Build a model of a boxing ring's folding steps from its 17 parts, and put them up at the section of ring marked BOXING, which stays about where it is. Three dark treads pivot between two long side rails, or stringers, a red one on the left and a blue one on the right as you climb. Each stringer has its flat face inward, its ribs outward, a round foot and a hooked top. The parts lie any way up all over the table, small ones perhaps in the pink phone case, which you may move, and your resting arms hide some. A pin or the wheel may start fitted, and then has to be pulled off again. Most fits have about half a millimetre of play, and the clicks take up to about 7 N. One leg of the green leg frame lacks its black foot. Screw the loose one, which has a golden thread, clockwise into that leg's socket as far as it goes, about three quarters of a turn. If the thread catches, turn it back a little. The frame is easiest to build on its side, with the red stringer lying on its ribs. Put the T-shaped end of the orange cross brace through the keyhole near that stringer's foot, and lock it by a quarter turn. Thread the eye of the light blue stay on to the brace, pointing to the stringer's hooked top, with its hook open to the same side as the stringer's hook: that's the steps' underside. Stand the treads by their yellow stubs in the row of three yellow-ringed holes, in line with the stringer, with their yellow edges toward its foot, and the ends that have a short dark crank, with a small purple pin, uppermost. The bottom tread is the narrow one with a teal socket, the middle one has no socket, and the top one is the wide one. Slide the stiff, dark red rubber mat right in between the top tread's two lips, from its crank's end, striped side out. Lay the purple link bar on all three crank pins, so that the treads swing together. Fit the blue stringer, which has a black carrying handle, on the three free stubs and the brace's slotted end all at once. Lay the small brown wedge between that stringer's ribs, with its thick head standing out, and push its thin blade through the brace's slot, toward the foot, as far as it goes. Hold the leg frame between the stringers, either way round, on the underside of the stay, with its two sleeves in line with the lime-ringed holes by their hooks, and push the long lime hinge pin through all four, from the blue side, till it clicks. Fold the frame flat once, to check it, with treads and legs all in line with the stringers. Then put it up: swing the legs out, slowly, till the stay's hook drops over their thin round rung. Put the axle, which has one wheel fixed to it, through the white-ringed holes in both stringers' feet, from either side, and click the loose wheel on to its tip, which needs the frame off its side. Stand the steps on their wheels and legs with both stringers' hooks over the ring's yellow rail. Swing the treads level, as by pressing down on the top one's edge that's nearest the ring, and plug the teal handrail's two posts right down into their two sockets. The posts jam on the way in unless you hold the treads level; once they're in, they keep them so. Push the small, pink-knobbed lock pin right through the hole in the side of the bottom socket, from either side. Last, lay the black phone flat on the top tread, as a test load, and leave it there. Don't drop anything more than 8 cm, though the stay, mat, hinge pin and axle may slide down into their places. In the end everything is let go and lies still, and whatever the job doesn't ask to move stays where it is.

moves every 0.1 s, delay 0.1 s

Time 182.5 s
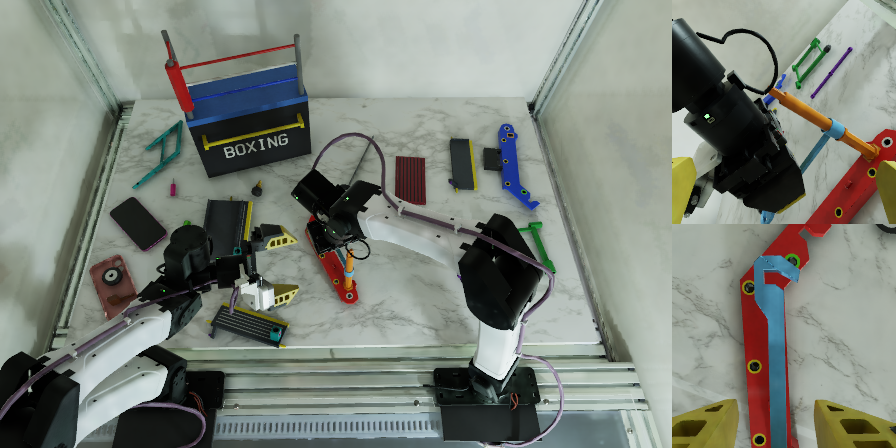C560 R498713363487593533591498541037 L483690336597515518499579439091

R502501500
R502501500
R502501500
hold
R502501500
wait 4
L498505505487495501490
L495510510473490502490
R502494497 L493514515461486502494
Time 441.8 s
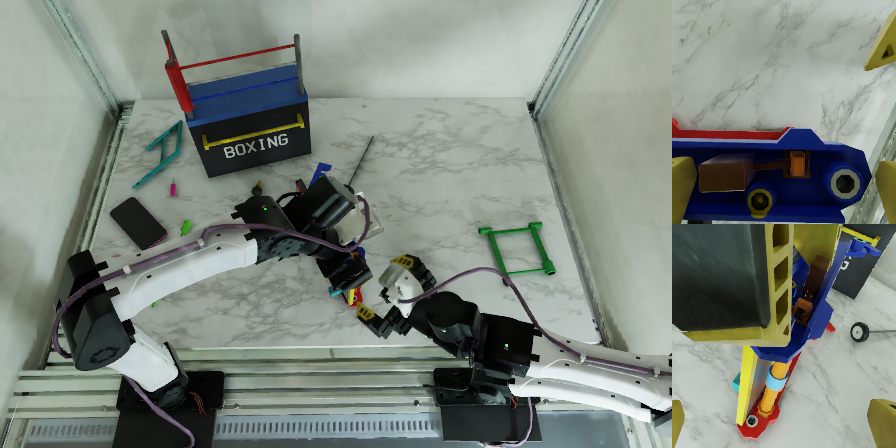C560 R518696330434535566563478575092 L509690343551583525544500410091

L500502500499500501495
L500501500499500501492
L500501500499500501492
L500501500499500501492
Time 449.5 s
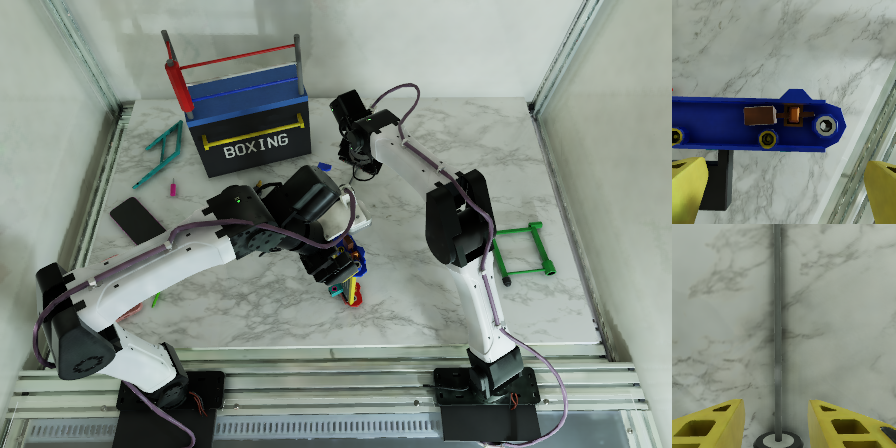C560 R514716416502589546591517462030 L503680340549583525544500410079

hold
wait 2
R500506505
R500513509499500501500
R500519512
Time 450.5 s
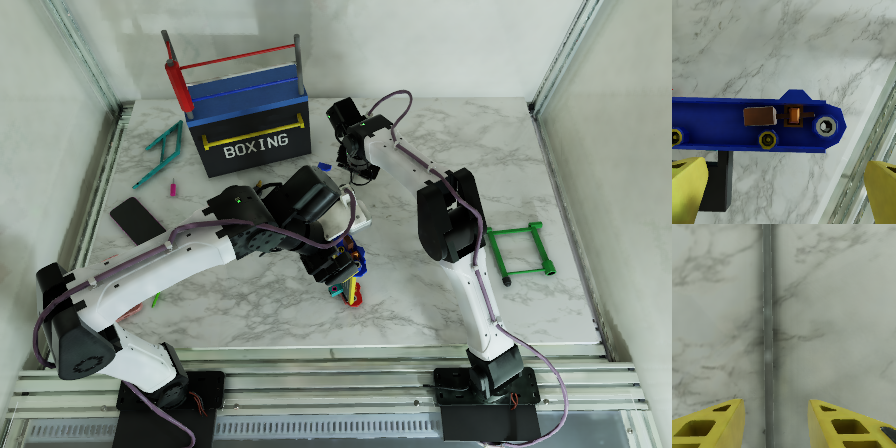C560 R514724417506591542591513461030 L503680340549583525544500410079

R499512520503499504500
R498513519503499504500
R497512518503498504500
R497510516503498504500
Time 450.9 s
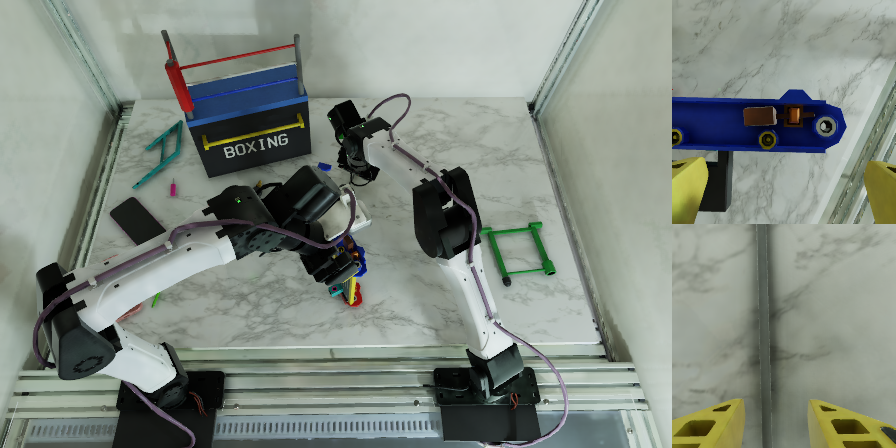C560 R515729420506591542591513460030 L503680340549583525544500410079

R497505514503498504500
R497504514503498504500
R497504514503498504500
R498506514503498504500
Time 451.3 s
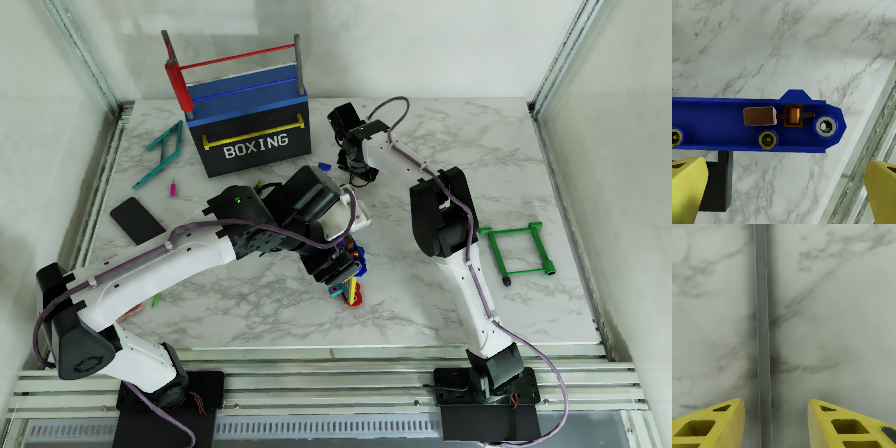C560 R515732422506590542590513459030 L503680340549583525544500410079

R498508514503498504500
R498506512502497504500
R498503511502497504500
R497500510502497504500
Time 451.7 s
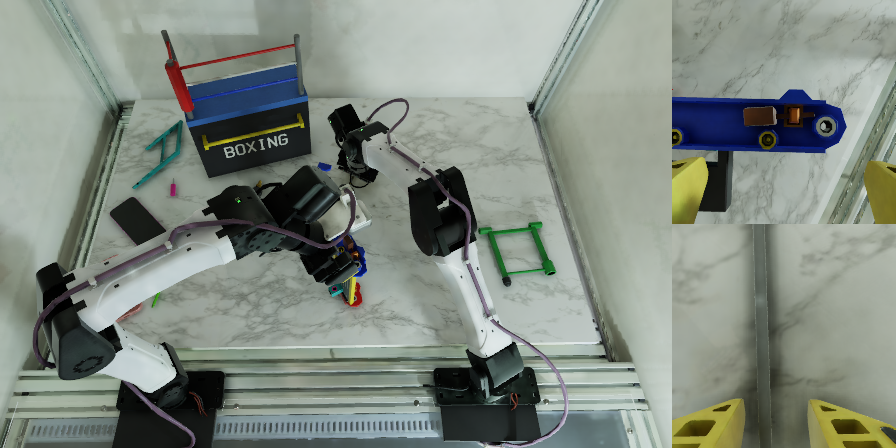C560 R515734423506590542590513459030 L503680340549583525544500410079

R497498510503497504500
R497499510503498504500
R498500507502498503500
R499501504
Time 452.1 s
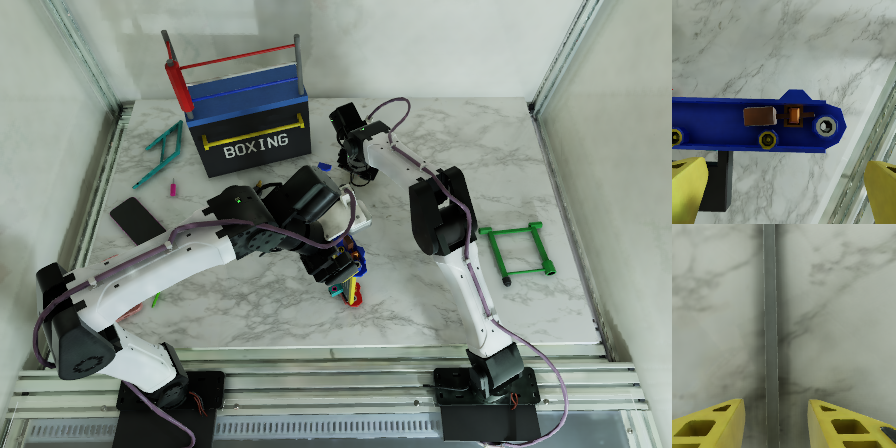C560 R514734425504590544591516461030 L503680340549583525544500410079

R499502501
R499503499
R500503498
R500503498
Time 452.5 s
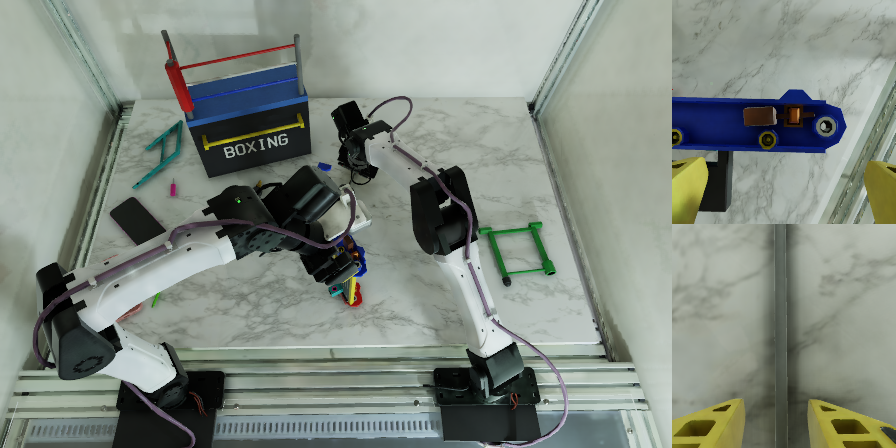C560 R514733426501589545591518462030 L503680340549583525544500410079

R501503498
R501503498
R501502498
R501501498
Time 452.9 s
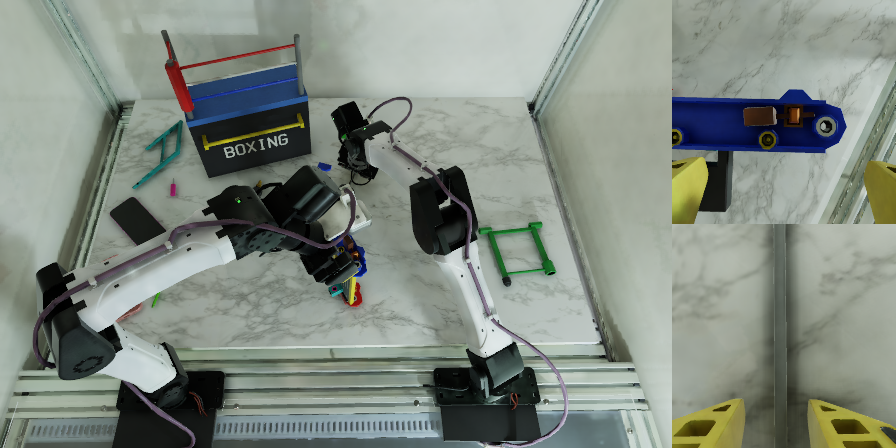C560 R514734426502589545591518462030 L503680340549583525544500410079

R501501498
R500501498
R500501498499500499470
R501501498499500500470
R501501498499500500489
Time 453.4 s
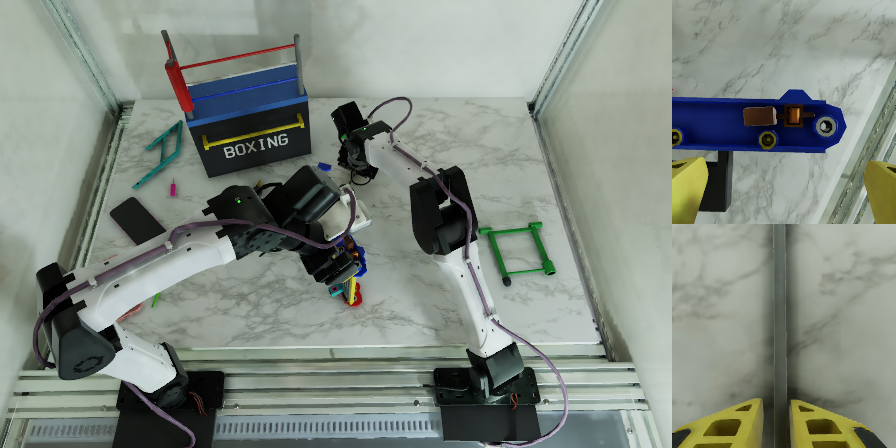C560 R514734426502589545591518462009 L503680340549583525544500410079

hold
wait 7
L500479509506507493495
L500458518512513486495
R501489498 L497438524520519481492
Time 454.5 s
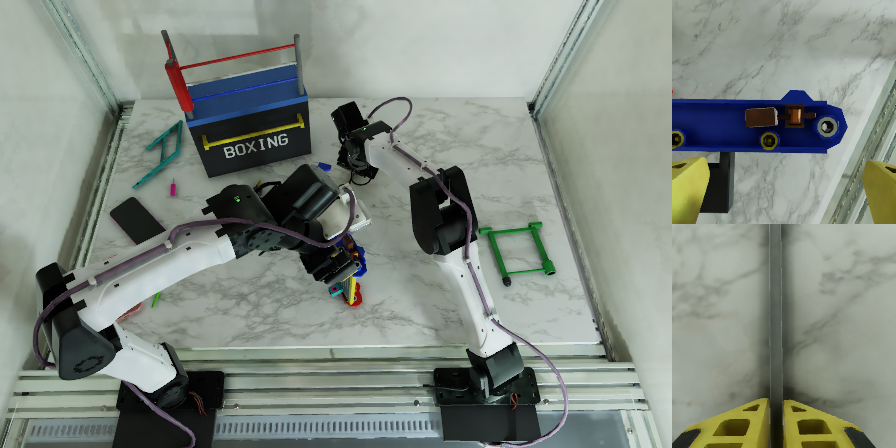C560 R514734426502589545591518462006 L502679342551583524543500410077

R501478498 L497420523526522477492
R501460498 L496407517532525476492
R500441497500501501495 L495401513536525476494
R499423492502502507495 L491404508539525478500
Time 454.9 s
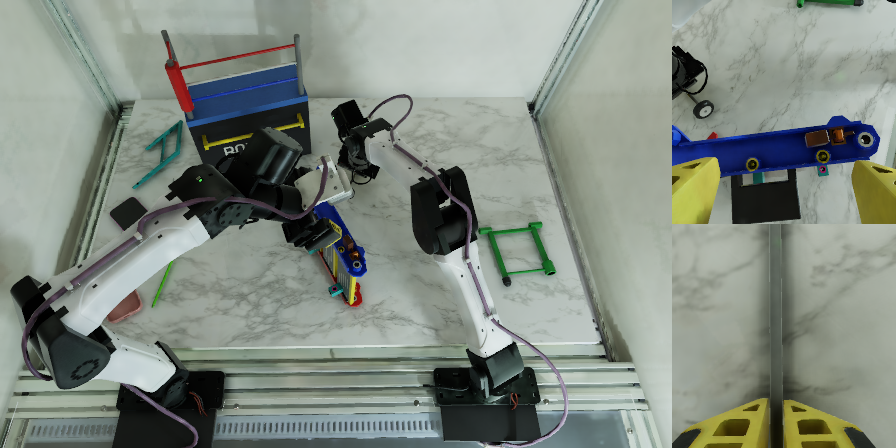C560 R515731424502591542591515462006 L499665351567568529530511405066

R500415484501504511495 L488407503540523481500
R501411470499505517495 L488415498539521484500
R501400466500507521495 L488419494537519486500
R499396462501509526495 L493438491528514489500
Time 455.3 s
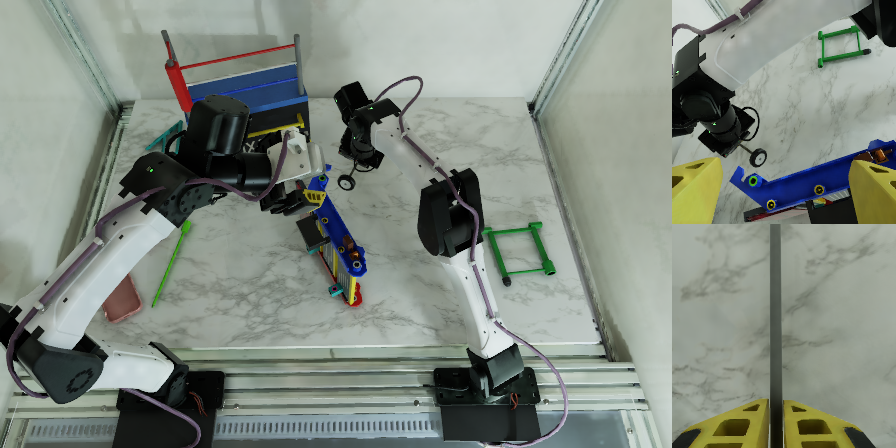C560 R514716419496593538589520459006 L494645356581547534517537409064

R498404455498510528495 L496454489520510492500
R494419447493510530495 L499467488513507494500
R490429443490509532495 L499472489510504495500
R486436441488509534495 L498473491508503495500
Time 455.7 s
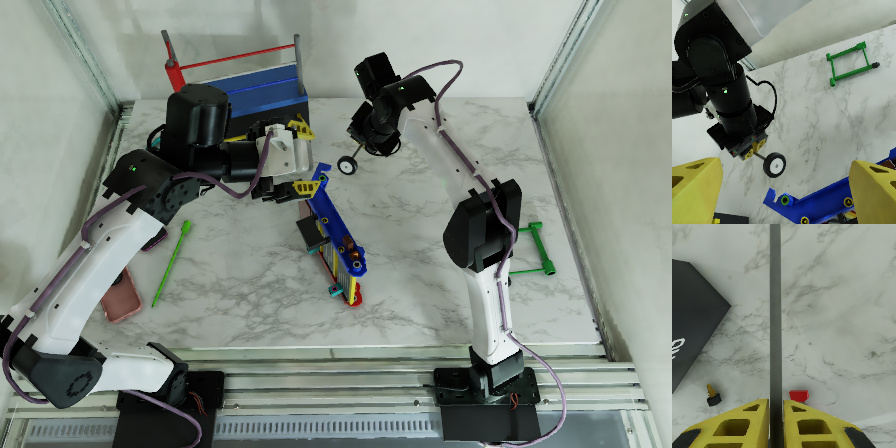C560 R514690407476590537577540451006 L493639356586539533511548413064

R482436441487509536495 L497473491508502495500
R478436443485508537495 L497475492507502496500
R474436445484507537495 L498482494505501497500
R471439446482506537495 L499491497
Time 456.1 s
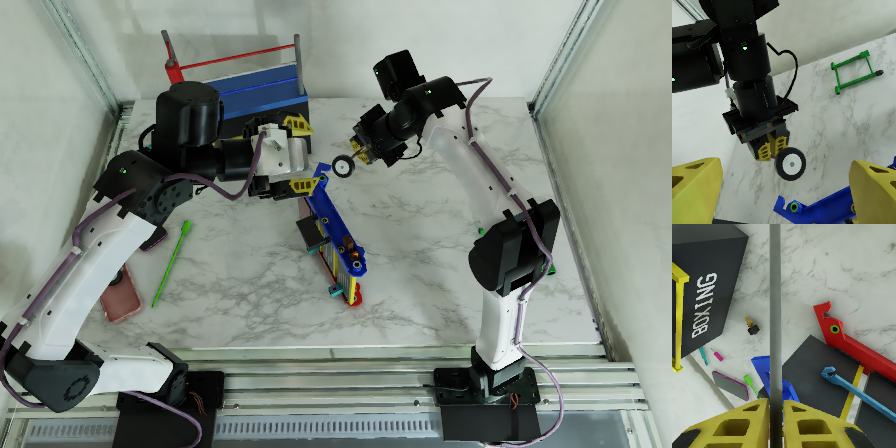C560 R509676390453584527558553438006 L493633354588534533511553416064

R469442446480504536495
R468442449480502534495 L501505502
R466440454482501532495 L501505502
R472449468489499525495 L501505502
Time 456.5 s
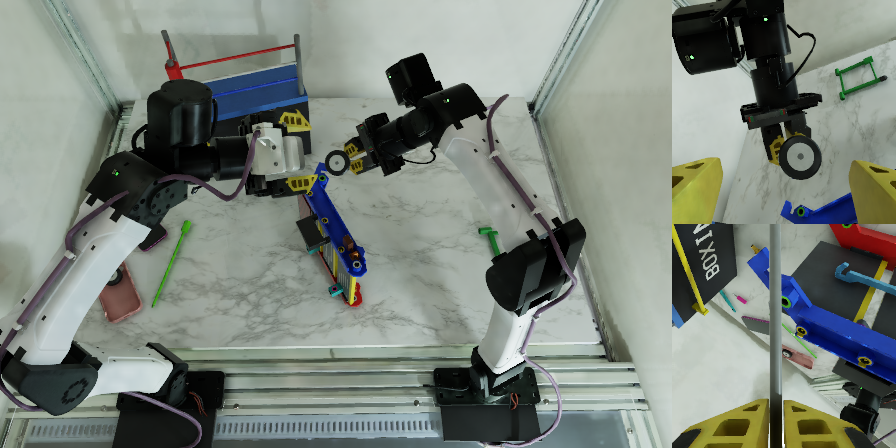C560 R503666376432572513538550422006 L493631353589532534511555417064

R481459480496499518495 L501505502
R490468490501499512495 L501504502
R493472494504499509495 L501505502
R494472494505499508495 L501504502
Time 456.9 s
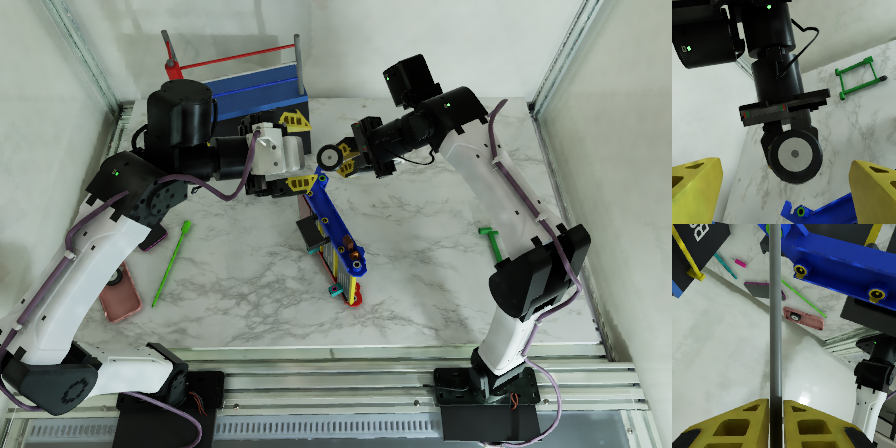C560 R499661371424565506531544416006 L493631353589532534511555417064

R495473495506499508495 L501504501
R495475495506499507495 L501504501
R497480496505499505495 L501503501
R497490498503499503495 L500502501
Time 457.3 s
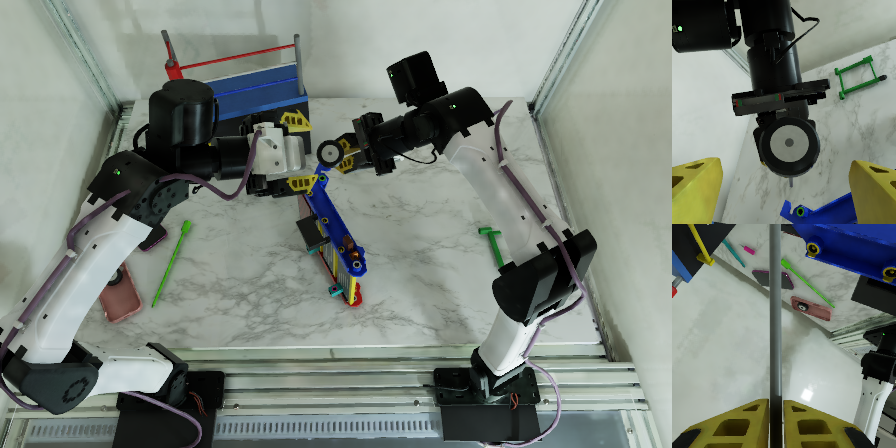C560 R498656370421560508529549418006 L493631354589532533511555417064

R498498501 L500502501
R499501503
R500502502
R500502501
